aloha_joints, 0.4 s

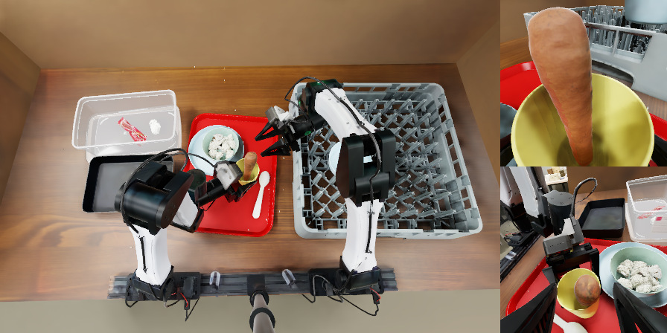R joints 9 133 108 -90 -68 -107, 357 -31 170, -31 90 -31, 95 27 -19, 53. L joints -20 122 23 81 37 12, 316 16 57, 49 -84 -24, -86 -51 1, 72. Camera 34 8 862, 35 -1 -94, -3 -100 0
[-0.345, 2.135, 0.400, 1.420, 0.644, 0.203, 0.76, 0.153, 2.324, 1.878, -1.573, -1.193, -1.870, 0.56]

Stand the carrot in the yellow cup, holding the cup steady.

[-0.345, 2.135, 0.400, 1.420, 0.644, 0.203, 0.60, 0.153, 2.281, 1.898, -1.576, -1.179, -1.861, 0.57]
